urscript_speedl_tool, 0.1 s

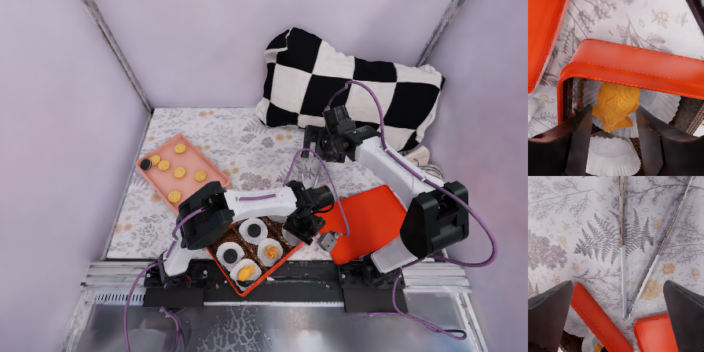R 162 693 486, -21 80 56, 97 25 0, 89. L 100 815 271, 23 96 -15, -64 4 -77, 40. Camera 857, -2 86 51, 100 2 0

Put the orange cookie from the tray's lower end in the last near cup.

speedl(in_tool([0.000, 0.000, 0.000, 0.00, 0.00, 0.00]), a=5) # right
rq_move(0) # right
speedl(in_tool([0.003, -0.002, -0.002, 0.00, 0.00, 0.00]), a=5) # left
rq_move(198) # left
